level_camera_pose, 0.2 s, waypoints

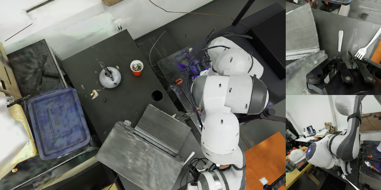R 271 1113 -105, -11 90 42, 71 36 -60, 23. Camera 1187, 0 97 26, 100 0 0
R568778224489590542571536440023

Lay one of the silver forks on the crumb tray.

R563779219485589544568542439023
